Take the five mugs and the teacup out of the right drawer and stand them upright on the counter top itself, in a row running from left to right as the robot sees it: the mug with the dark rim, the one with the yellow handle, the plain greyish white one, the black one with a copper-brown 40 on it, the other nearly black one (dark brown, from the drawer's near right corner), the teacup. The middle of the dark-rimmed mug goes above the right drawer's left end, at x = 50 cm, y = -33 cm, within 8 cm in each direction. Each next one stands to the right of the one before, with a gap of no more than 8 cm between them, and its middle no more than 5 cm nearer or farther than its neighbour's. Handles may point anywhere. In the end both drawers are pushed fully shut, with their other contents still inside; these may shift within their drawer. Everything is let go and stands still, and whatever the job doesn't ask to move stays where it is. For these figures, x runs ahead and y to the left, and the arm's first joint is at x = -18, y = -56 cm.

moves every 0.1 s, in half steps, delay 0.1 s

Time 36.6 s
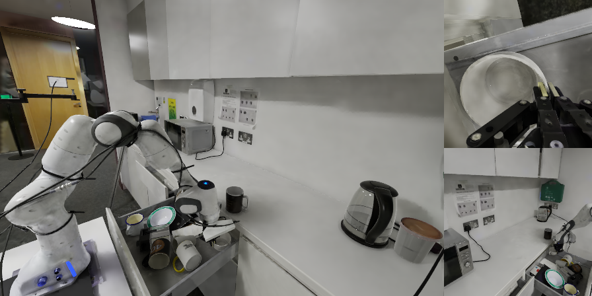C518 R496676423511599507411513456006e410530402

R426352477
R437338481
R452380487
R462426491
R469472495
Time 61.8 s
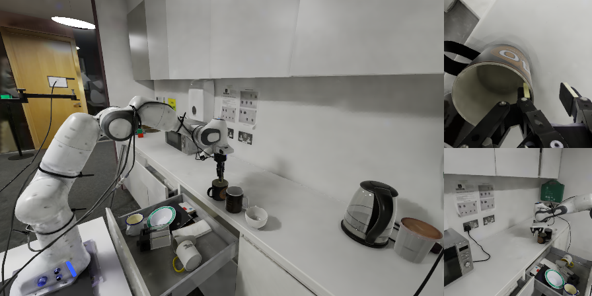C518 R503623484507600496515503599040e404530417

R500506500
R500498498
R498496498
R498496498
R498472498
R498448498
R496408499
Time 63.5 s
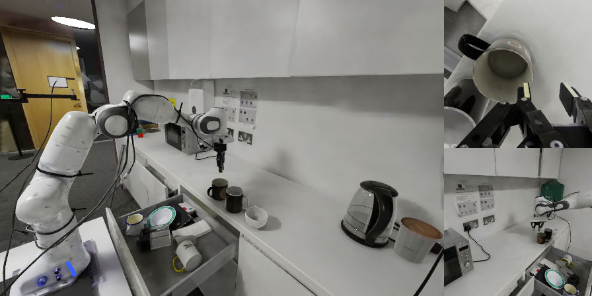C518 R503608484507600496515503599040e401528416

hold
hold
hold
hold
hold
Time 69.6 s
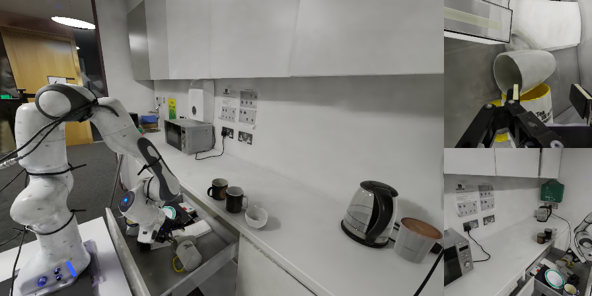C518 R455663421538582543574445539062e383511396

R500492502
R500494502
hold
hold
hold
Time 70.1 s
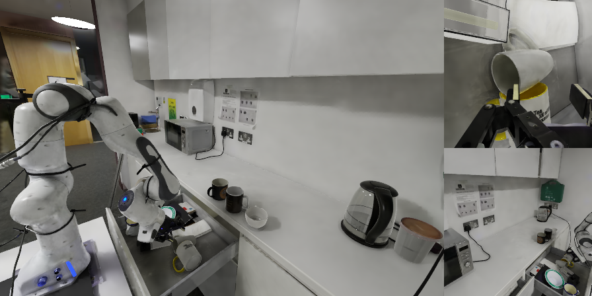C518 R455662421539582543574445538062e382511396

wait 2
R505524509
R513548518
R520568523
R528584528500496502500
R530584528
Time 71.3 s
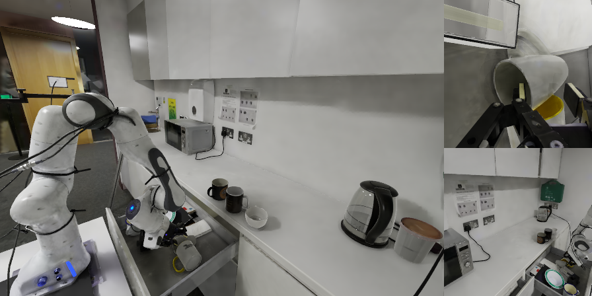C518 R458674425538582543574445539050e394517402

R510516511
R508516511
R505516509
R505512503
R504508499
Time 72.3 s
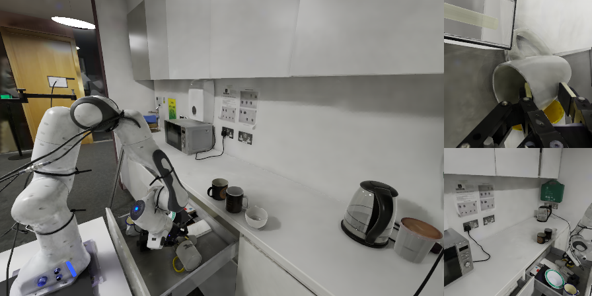C518 R461675427538582543574445539033e396519404

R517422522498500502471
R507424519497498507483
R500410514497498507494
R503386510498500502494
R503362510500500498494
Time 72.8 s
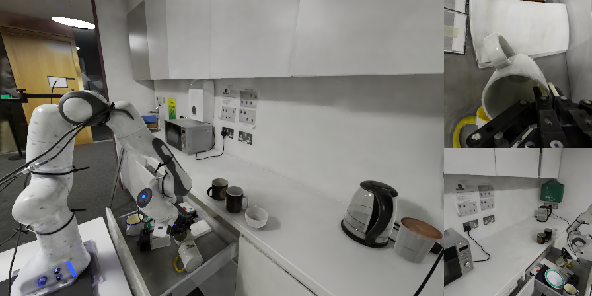C518 R466664431537582543574446539006e389515402

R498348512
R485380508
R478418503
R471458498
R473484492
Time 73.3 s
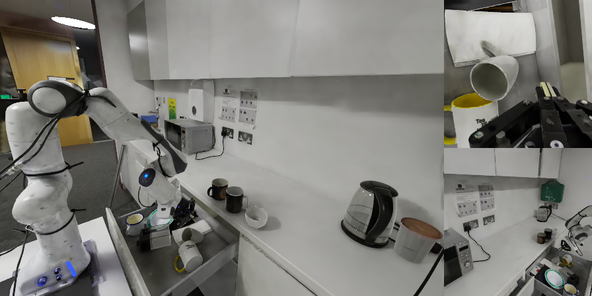C518 R470645434538581544574444539000e376509396

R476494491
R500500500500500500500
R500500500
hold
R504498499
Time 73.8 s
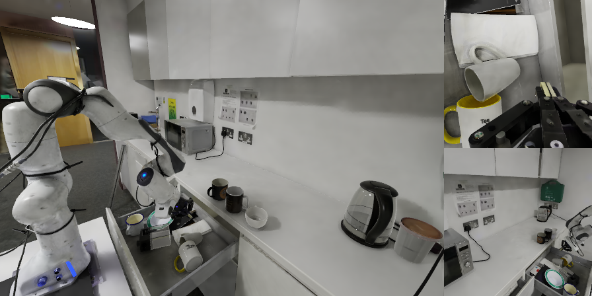C518 R467645433538582544574445539000e374508395

R504498499
R492504485493496497537
R477510471487490494537
R473534468483484492540
R473548470482482490540
R480554477482484490540
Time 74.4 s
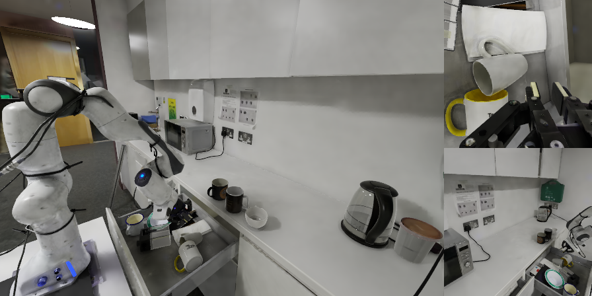C518 R465647431537583541572446543023e374508395

R491546483487488492534
R501544490487490494525
R511540494489492496515
R518536497491494495505
R518534497491494495500
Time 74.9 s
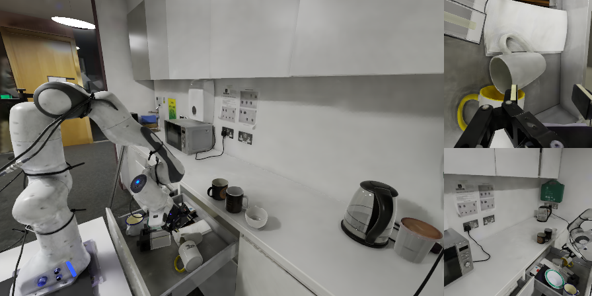C518 R461655428537585538567447552067e379510398

R518532497491496495500
R518528497493496495500
R520526497493496495500
R519526495493496495500
R520522497493496495500
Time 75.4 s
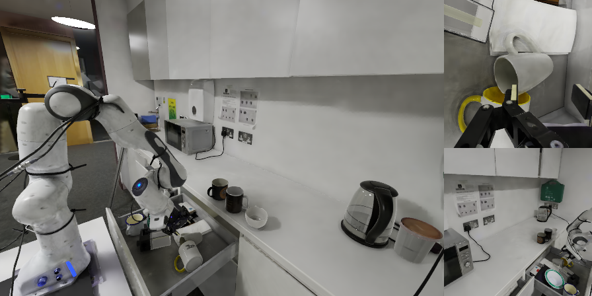C518 R461659428537586536566448555066e383512400

R518518497495496495500
R518512497495498497500
R516508498
R516504500
R516504498
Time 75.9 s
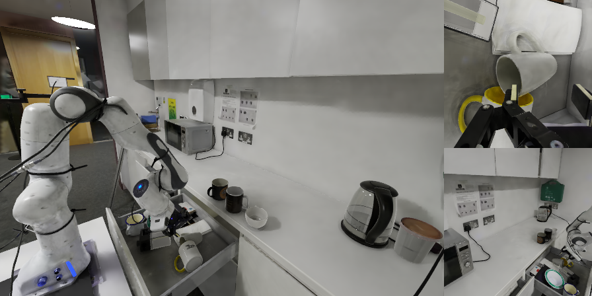C518 R461661428537586535565449557066e385513401

R514504498
R510504497
R506504497
hold
hold
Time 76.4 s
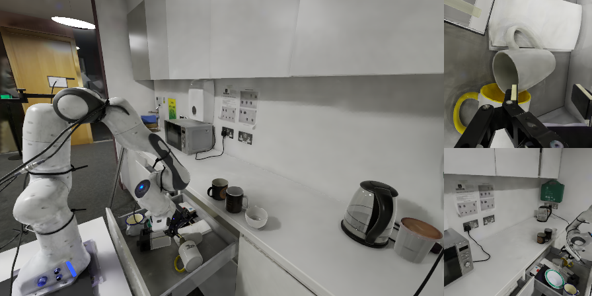C518 R463662428538586535564449557066e386513402

hold
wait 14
R505520507
R512544514
R519564519
R528582522
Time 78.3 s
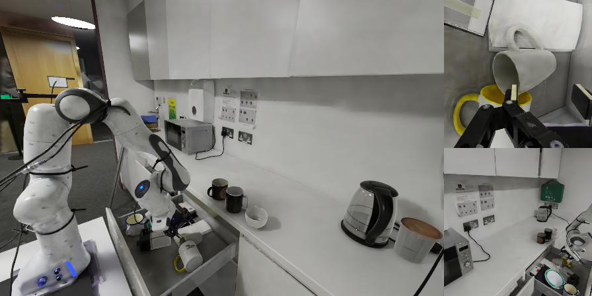C518 R463663429539586534564448557066e388515403

R529584520
R529578518
R524556513500498498488
R517538508500498498488
R513522504500498498491
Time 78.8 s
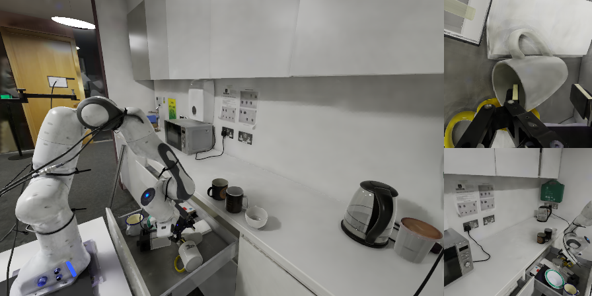C518 R466673431538586534564449557059e396520408

R510514502
R509512505
R507512503
R505512503
R502512502
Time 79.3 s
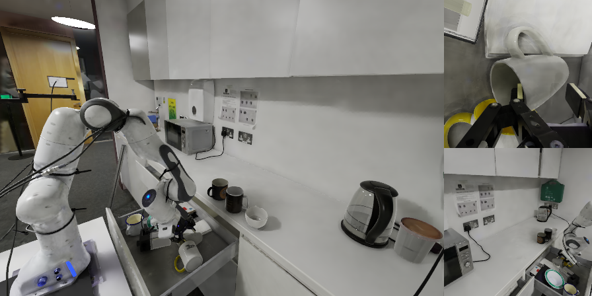C518 R467675432539586534564448557054e397522410

R502508502
hold
R505486505500500500460
R509472509500500500460
R514452514500500500460
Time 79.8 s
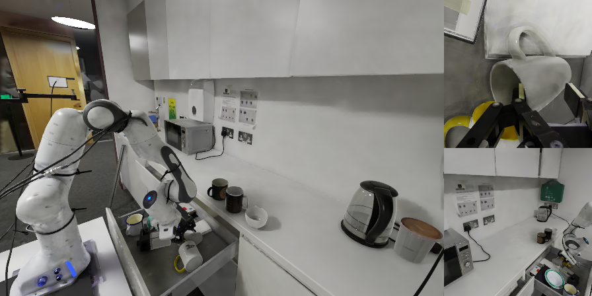C518 R468676432539585535563448557046e398522410

R519434519500500502460
R518420524499500504468
R511420519497502507479
R503410510497504507490
R505390503500504502494
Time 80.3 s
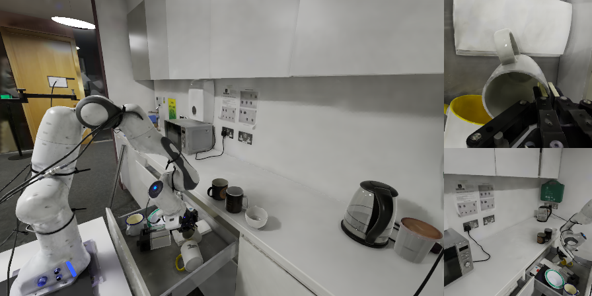C518 R473666437538585535562448559006e393519408

R503366504502504500494
R496350503502504500494
R488380500
R479416495504506497494
R476452489
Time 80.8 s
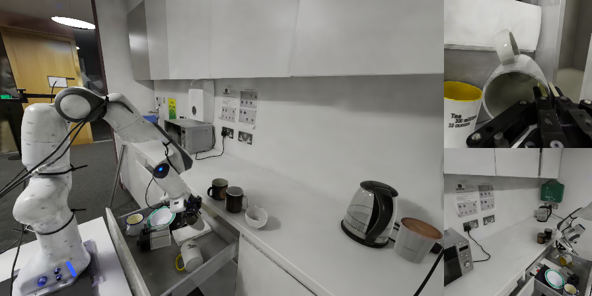C518 R476648440537586535562449559006e384513402

R482474485
R488480486
R493480491
R493478495
R495480497
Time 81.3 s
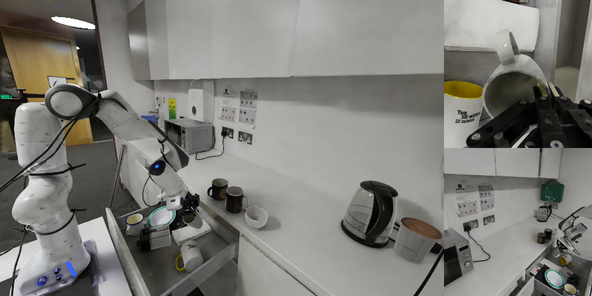C518 R474645439538586535563448558006e380511400

R496486499
R498494498
hold
R502506500
R502506502
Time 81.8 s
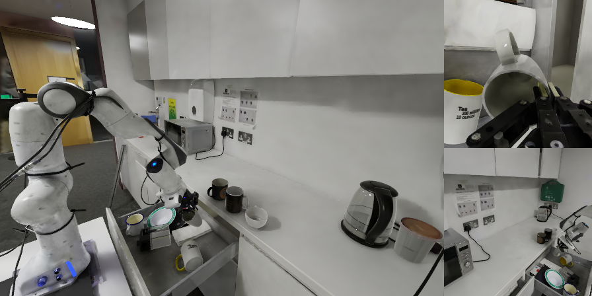C518 R473643439539585535563448557006e377510399

R502506502
R504506501
R504506501
R504506501
R504504501
R504504501
R505502503
R505500503
R507500503
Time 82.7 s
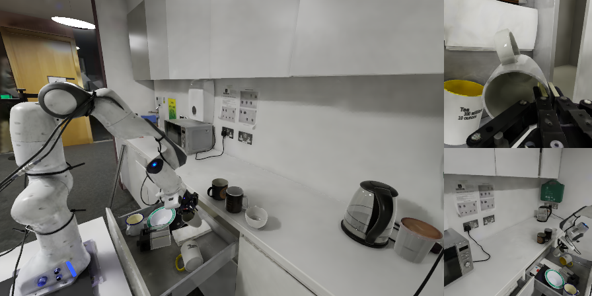C518 R473643438538585535564448557006e378510399

R505498503
R504500501
hold
hold
hold
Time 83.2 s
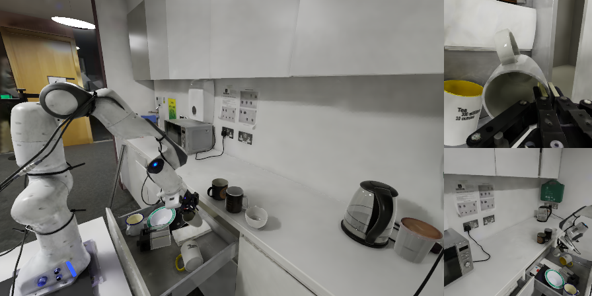C518 R474643439539585535564448557006e378510399

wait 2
R501478504499494504494
R499468504497490509495
R493446509498486512495
R481448505500488514495
R472430512501480518495
R467418523498472525495
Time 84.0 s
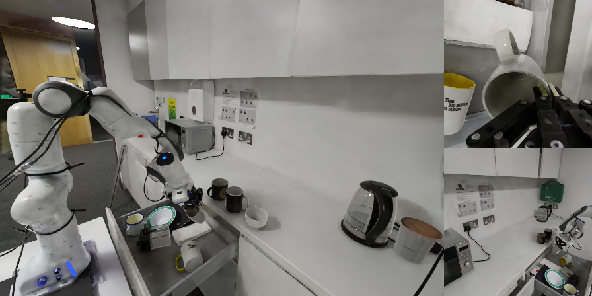C518 R477638442532588535560453564006e376509397

R468408541494464527495
R476402554490462526495
R482406571487460522494
R488416585483458519494
R491434590480460515494
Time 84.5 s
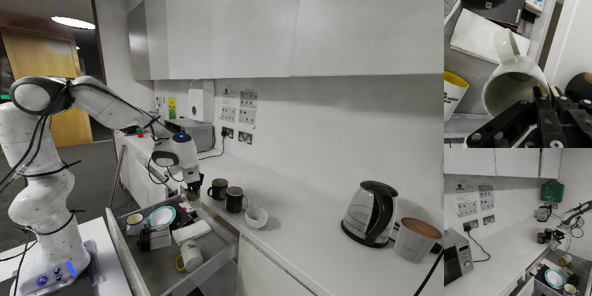C518 R474622451511593535547464581006e370507393

R494448596477464511494
R498470581481472509494
R500478583479472505494
R502482585474470504494
R503486572478476503494
